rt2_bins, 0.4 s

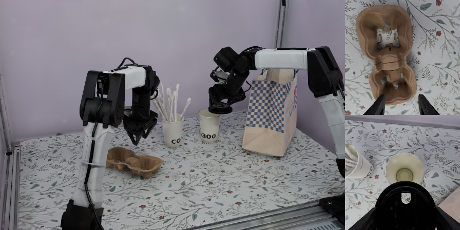R 471 -173 174, 56 9 -82, 14 -99 -1, 72. L 389 156 124, 23 0 -97, 55 -82 13, 43. Camera -772 430 721, 87 -29 -40, -32 -95 0

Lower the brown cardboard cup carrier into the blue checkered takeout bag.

0 128 128 128 127 127 128 63 134 132 121 133 136 140 133
